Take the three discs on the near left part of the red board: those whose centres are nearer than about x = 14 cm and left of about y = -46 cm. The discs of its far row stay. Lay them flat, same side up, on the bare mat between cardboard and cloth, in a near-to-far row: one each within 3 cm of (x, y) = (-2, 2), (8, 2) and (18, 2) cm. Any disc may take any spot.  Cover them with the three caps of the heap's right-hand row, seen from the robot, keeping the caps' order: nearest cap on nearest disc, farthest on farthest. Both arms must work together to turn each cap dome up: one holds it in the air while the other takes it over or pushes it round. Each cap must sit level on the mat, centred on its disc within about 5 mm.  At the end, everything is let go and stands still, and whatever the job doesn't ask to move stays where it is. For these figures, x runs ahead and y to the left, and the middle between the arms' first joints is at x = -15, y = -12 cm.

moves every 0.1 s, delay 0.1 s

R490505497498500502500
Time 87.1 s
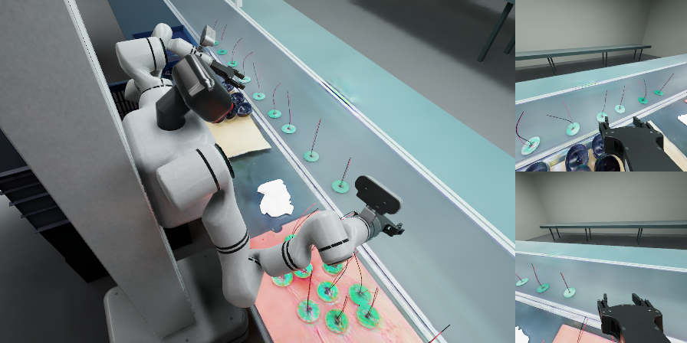C547 R583668374561557555565503424064e494658331 L485667531582557506506502400065e407650483

R480511495496500504500
R465520491491500510500
R455526488488500515500
R452527485485500515500e500494481
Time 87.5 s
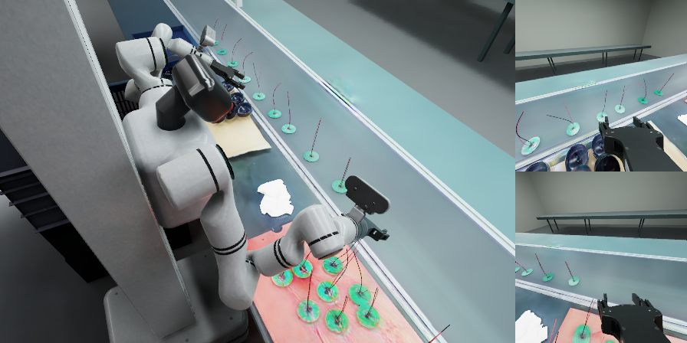C547 R571675372554568550565504424064e493657329 L485667531582557506506502400065e407650483

R450527484484500516500e501492480
R450527481484499517500
R451526482485498518500
R450526485485498518500
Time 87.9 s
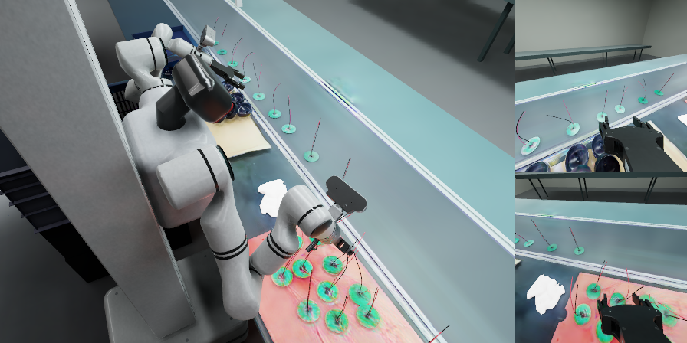C547 R550686365533589532564504424064e494655323 L485667531582557506506502400065e407650483

R450525486484498518500e511492491
R451525487485499516500e508490486
R454524484484499514500
R462520486488499511500
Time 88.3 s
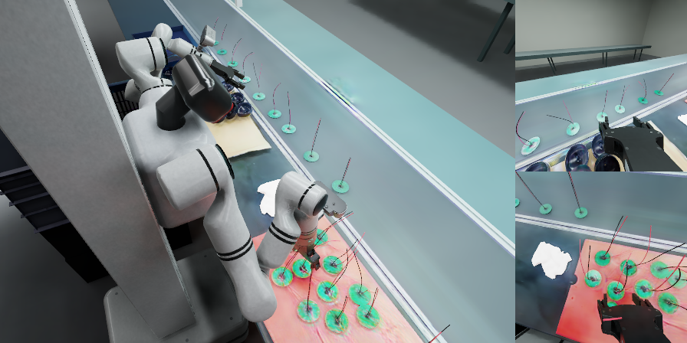C547 R528698359508599511564503424064e498652321 L485667531582557506506502400065e407650483

R472515490491499507500
R480511493494501505500e501494491
R486507495497500503500e501493488
R494503496
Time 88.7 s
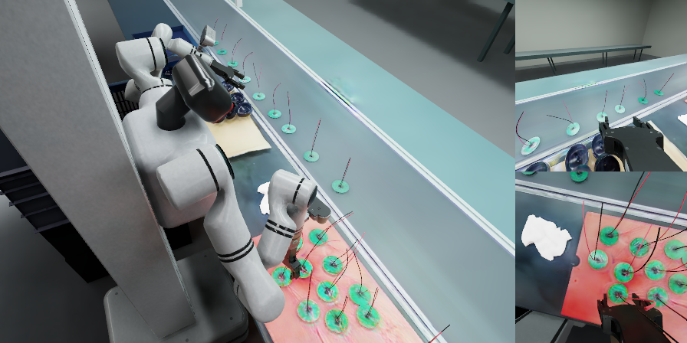C547 R517703356499600500565501424064e499651319 L485667531582557506506502400065e407650483

R498501498
hold
hold
hold
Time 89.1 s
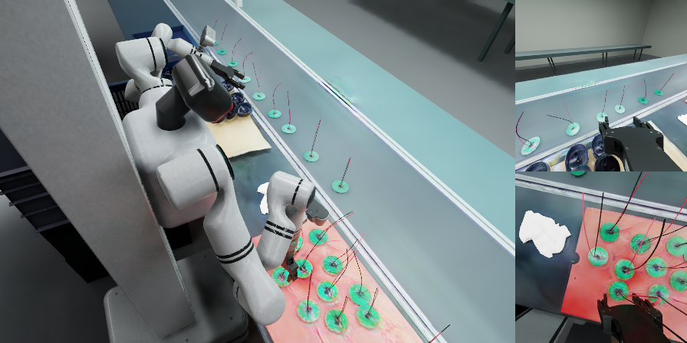C547 R516704355497600499564501424064e498650317 L485667531582557506506502400065e407650483

hold
R500502499
R501505499
R501507498500500499500e500491486
R500507498e502487482
R501505496
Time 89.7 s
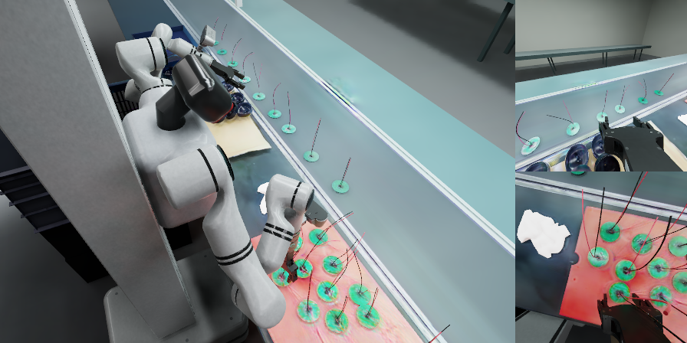C547 R516706355498600500565501424064e498648314 L485667531582557506506502400065e407650483

R501505497
R500506498500500499500
R500507498e500491488
R500507499e502489488
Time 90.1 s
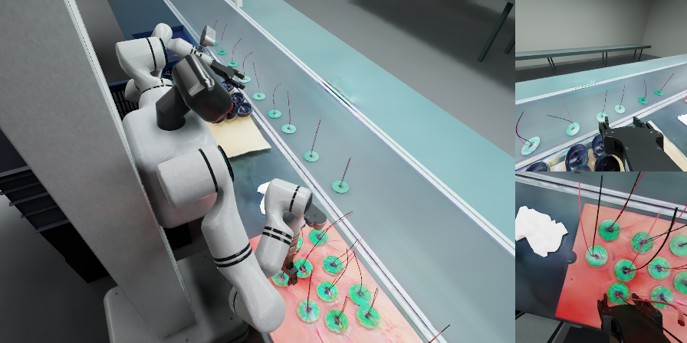C547 R516709355499600500565500424064e497646311 L485667531582557506506502400065e407650483

R502505497
R501505498
R500507498
R500507499
